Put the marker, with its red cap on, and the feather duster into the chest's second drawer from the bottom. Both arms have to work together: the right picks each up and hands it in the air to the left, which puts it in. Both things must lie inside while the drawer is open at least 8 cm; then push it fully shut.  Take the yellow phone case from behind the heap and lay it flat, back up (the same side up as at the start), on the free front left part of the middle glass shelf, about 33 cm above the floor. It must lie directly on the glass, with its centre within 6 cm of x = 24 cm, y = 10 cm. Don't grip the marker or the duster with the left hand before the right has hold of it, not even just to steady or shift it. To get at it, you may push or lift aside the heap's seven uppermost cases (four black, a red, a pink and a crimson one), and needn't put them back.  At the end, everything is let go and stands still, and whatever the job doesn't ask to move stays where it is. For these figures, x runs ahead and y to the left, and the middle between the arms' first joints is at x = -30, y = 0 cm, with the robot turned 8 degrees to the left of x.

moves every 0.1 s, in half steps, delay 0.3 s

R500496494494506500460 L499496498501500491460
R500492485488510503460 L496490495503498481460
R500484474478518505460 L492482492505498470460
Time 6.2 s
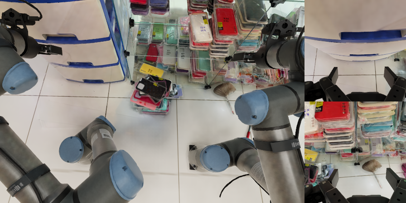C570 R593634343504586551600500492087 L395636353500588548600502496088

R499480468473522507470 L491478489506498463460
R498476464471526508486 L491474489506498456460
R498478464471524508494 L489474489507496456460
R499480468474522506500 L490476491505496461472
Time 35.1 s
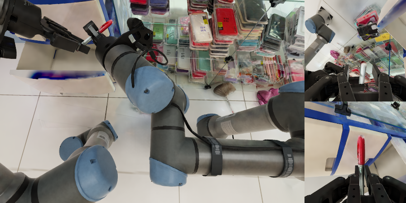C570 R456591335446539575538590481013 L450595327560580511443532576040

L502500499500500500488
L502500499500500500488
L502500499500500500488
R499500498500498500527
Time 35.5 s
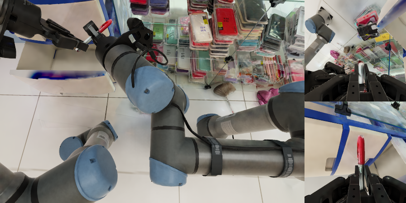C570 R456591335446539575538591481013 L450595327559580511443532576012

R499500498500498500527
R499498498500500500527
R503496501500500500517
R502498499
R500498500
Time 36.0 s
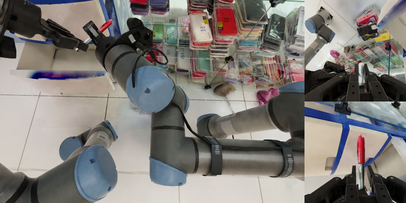C570 R456591335446539574538590481029 L450595327559580511443532576012

hold
hold
hold
hold
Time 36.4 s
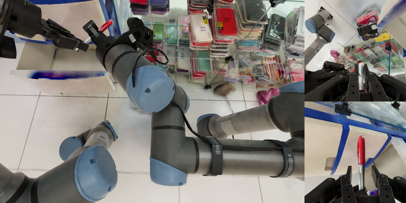C570 R456591335446539574538590481039 L450595327559580511443532576012

L486508504500498504490
L450532515495494515490
L396564526488488529490
L347592534483482542490
L312604533480476552490
L293604528480472556490
L290592517482470555490
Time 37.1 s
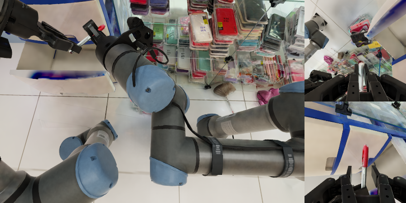C570 R456591335446539574538590481039 L439602330549586510436528572012

L308574507482470551490
L345554498487474540490
L399532497491484525490
L453514496496492512490
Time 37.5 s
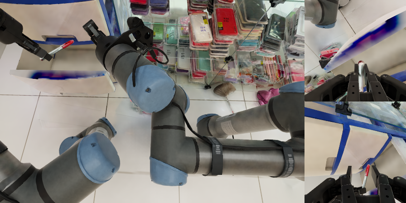C570 R456591335446539574538590481039 L407618334520598505420513559012

L487502499
hold
hold
hold
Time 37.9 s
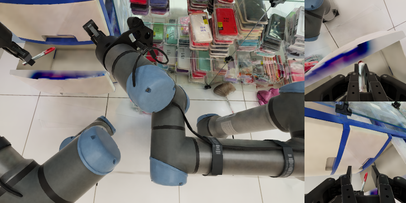C570 R456591335446539574538590481039 L385625334500600500412500548012

L497512508
L490546528
L483596553
L484640570
L492668573
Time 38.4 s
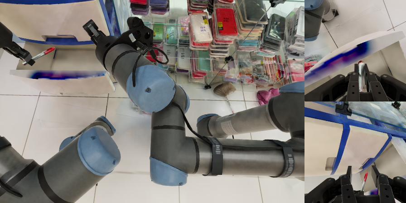C570 R456591335446539574538590481039 L385626334500600500412500548012

L504678566
L514670548
L519640531
L516592517
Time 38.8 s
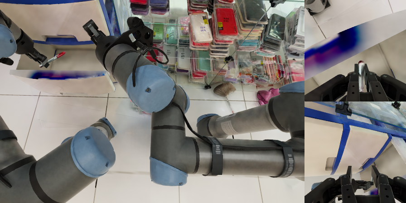C570 R456591335446539574538590481039 L383652347500600500412500548012

L508542508
L501510502
hold
hold
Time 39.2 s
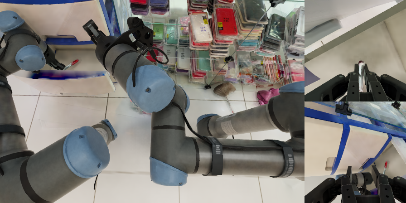C570 R456591335446539574538590481039 L385675352500600500412500548012

hold
L500498500499500498538
L500498500499502498538
L500482500499502498538
L500468500500500500526
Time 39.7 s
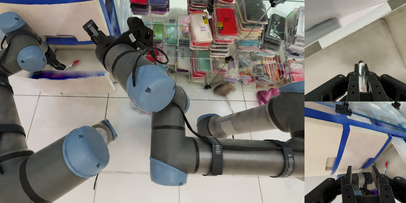C570 R456591335446539574538590481039 L385675352500600500412500548012

L499428498500500500513
L499400498
L500374496
L501372493
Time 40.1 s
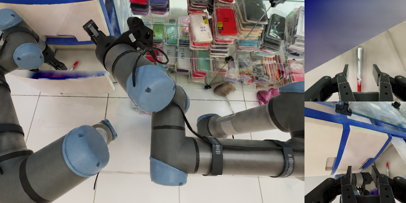C570 R456591335446539574538590481039 L385673352501600499412501548049

L508376484
L512382478
L512412478
L510438483
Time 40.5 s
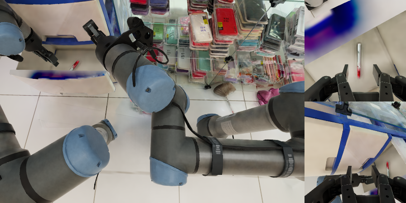C570 R456591335446539574538590481039 L386650351500600499412501548050

L505474491
L503488497
hold
hold
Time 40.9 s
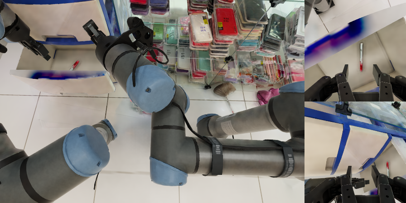C570 R456591335445539574538590481039 L388635348501600499412501548050

R506504504
R520516516501502491500
R543536534503502481500
R567556552504500468500
R595574566503498462500
R619588571500498452500
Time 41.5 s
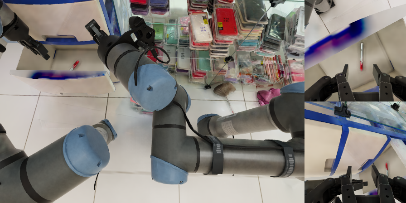C570 R458592337447540575541589481039 L388634348501600499412501548050

R643604572497498447500
R665616567493498442500
R684628557490494441500
R702634541484492442500
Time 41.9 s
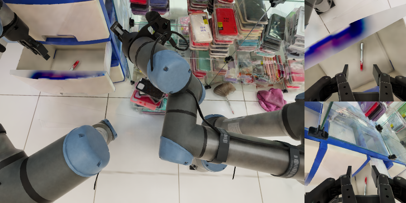C570 R476606348458551575562576482039 L388634348501600499412501548050

R714640519478490442500
R719642495470490445500
R717642469466488451500
R709638445461488458500
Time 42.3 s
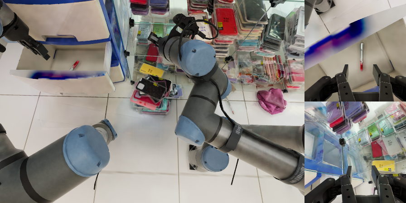C570 R510629358478569569586547481039 L388634348501600499412501548050

R696634424459486465500
R677626406458486472500
R657616393460486482500
R634604385460488488500
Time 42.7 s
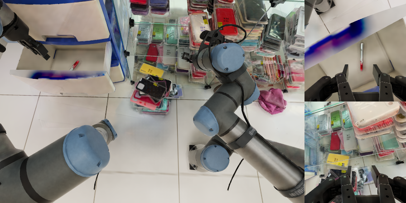C570 R549655352497586551597515481039 L388634348501600499412501548050

R611592386464490496500
R587580392467492499500
R566566403473492503500
R548552417477494503500
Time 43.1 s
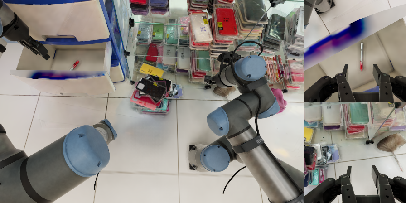C570 R577675333504596528599500488039 L388634348501600499412501548050

R533538439484496504500
R519524462490498502500
R507512482
R501504493
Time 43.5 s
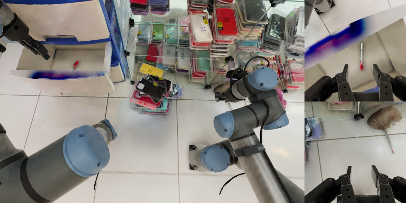C570 R588687316502599512600499492039 L388634348501600499412501548050

R499502498
hold
hold
hold
